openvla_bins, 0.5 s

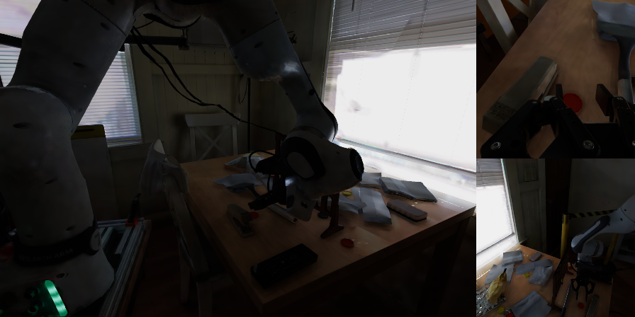R 59 138 764, -56 36 74, 71 -26 66, 45. Camera 422, 0 -95 -31

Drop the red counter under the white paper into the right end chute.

129 139 132 124 123 131 133
